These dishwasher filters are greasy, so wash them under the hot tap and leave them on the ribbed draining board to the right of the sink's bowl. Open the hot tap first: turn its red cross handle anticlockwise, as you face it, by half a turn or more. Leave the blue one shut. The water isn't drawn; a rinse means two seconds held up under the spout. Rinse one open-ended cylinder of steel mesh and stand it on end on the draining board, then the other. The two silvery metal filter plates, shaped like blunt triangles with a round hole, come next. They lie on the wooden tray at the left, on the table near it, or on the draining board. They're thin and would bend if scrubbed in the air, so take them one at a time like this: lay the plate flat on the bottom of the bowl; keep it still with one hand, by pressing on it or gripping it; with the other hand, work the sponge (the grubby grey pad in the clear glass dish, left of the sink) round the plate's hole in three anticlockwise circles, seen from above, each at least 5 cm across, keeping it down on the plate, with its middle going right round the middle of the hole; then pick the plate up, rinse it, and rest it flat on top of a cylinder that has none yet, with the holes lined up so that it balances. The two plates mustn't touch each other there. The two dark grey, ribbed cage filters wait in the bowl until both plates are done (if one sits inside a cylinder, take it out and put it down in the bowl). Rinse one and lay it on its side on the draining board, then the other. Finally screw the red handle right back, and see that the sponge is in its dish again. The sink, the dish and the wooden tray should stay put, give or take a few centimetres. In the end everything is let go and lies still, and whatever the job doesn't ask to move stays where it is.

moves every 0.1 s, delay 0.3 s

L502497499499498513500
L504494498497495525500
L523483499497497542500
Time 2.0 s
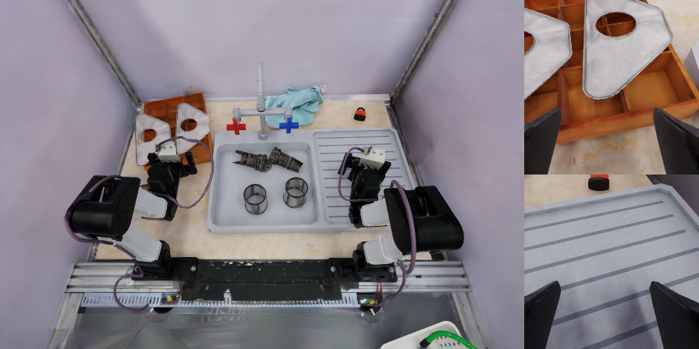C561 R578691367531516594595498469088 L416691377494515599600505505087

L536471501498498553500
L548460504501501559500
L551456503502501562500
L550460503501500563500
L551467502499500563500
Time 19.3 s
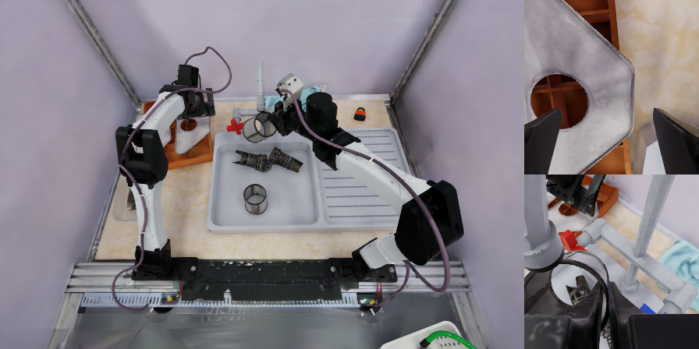C561 R497643380431519570571500570007 L430689422492579561599500512087

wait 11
R513509491493503499494
R525517482487505498494
R549523470480510496494
R567530462475513495494
R583535467473516494494
R588539472473517493494
R587543487474516492494
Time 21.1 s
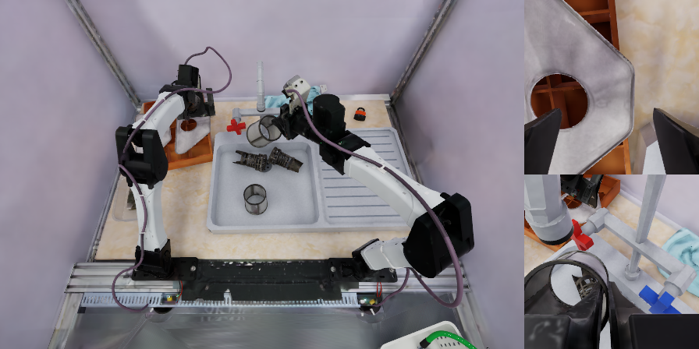C561 R506642372434525571574505567007 L430689422492579561599500512087

R585546498475515491494
R582547514477513489494
R579539525481511488494
R577532533485510488494
R578530533486510489494
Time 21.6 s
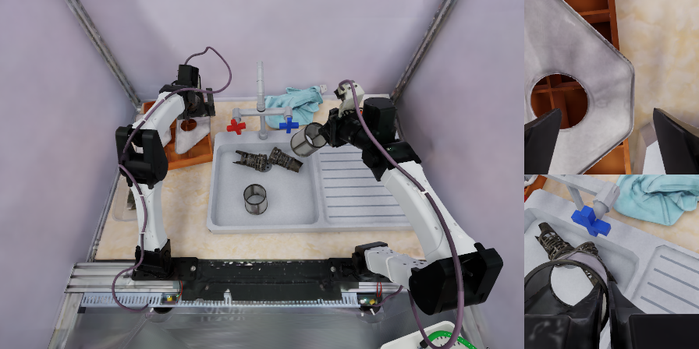C561 R542649368457546578590513542007 L430689422492579561599500512087

R580530529487511490494
R582530527487512491494
R584530525488512492494
R586531524489513492494
R584537522491514492494
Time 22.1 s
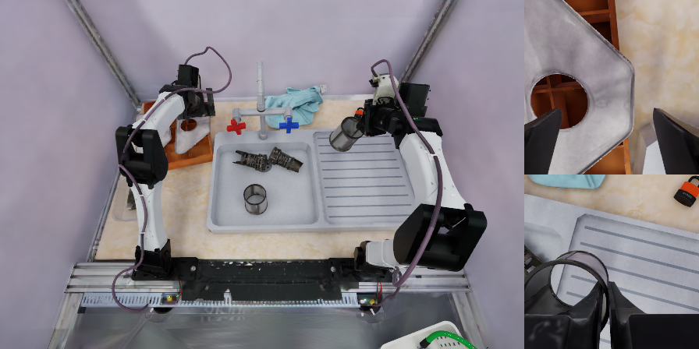C561 R574658381479561576597507522007 L430689422492579561599500512087

R581544520492514493494
R561550514493510495494
R547549513496507495494
R529541509498504496494
R518536505498502497494
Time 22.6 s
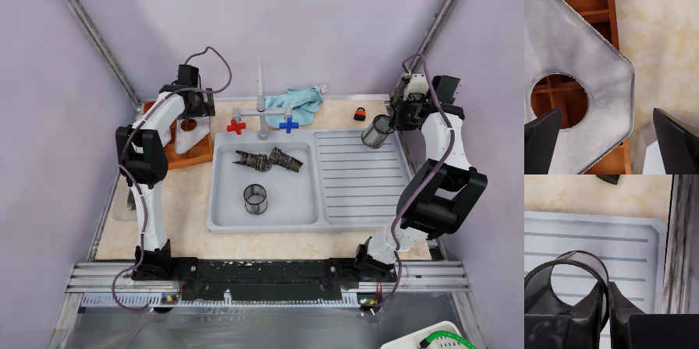C561 R603670389496570571600503503007 L430689422492579561599500512087

R511534499497501499494
R509534496495501500494
R508529495495501500494
R508525495495501500494
R508522495496501500494
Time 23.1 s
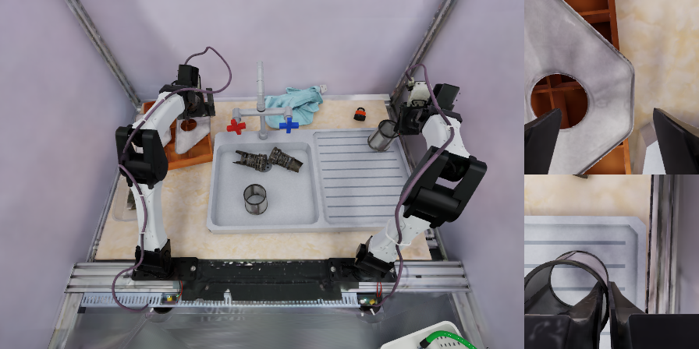C561 R608678391499570571600501501007 L430689422492579561599500512087

R508522495496501500494
R508522495496501500494
R508522494495501500494
R506520495496501500494
R504513496497500500494
